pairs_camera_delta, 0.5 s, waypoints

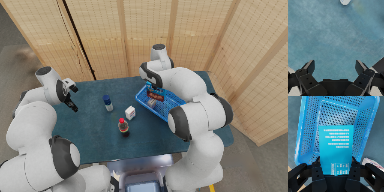R 89 -75 1129, 3 57 82, -43 75 -50, 45. L -449 67 1007, 1 55 83, 78 52 -36, 85. Camera 1148, -1 -55 -83

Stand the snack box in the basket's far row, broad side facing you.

R: position x=+28 y=-32 z=+51 rotation rx=+1.1 ry=+5.1 rz=+9.7 grip=-41 | L: position x=+0 y=+0 z=+0 grip=-1
